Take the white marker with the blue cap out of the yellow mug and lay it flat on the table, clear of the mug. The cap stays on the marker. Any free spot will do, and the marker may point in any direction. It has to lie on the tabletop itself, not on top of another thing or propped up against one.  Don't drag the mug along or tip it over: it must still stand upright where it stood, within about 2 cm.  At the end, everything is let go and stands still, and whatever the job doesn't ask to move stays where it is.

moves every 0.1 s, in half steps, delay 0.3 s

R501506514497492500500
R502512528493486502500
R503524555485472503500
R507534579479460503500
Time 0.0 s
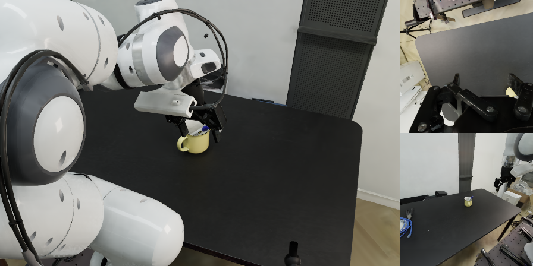C540 R502664431526596495417525550088e444565326

R509546604472450505500
R510554621469442506500
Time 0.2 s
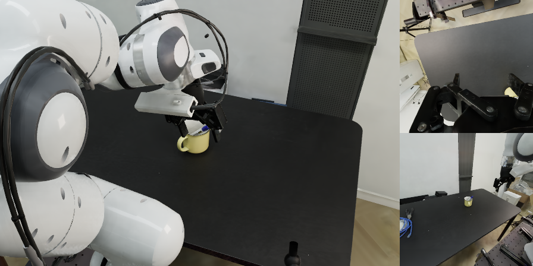C540 R502665433526596495415525547088e445564328

R513560631465438507500
R513562637465438507500
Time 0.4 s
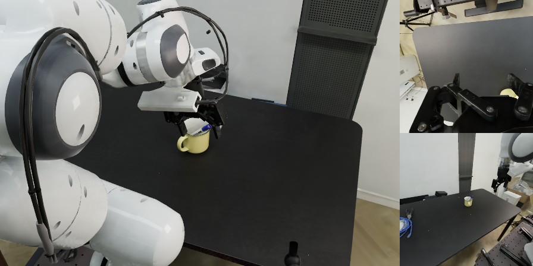C540 R502667437526596493411527537088e449561334

R513564637465438507500
R513562637465438507500
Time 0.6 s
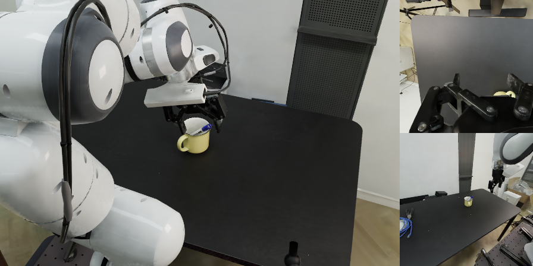C540 R502670444526596490406528522088e454559345

R514560632464436506500
R516558631464436506500
